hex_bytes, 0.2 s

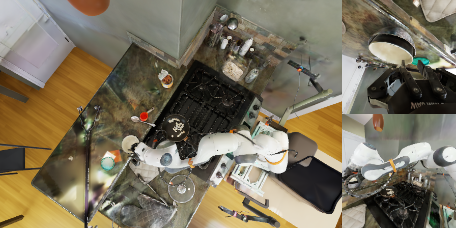R -259 1282 45, -69 71 13, 1 18 -98, 36. Camera 1540, 0 97 22, 100 0 0

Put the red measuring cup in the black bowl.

83A6F86CC78E7DE7BA219
